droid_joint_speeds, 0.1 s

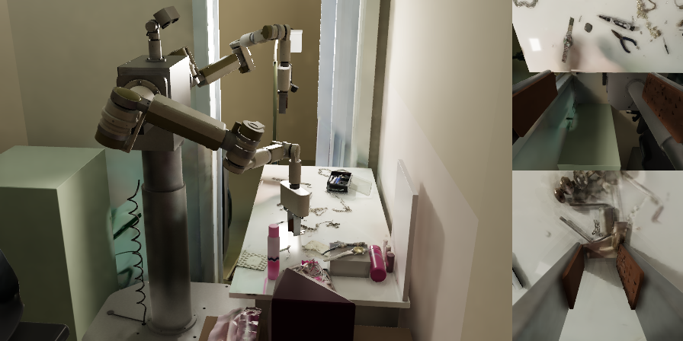R joints -26 98 -60 -114 -80 -143, 471 4 12, 1 0 -100, 54 -84 0, 31. L joints -23 35 -110 -110 103 -56, 404 373 374, -2 0 -100, -2 -100 0, 84. Camera 523 -1775 890, -10 93 -34, 99 11 0

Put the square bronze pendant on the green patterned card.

[-0.01, 0.06, 0.06, 0.00, 0.02, 0.00, 0.71, 0.00, 0.00, 0.00, 0.00, 0.00, 0.00, 0.00]
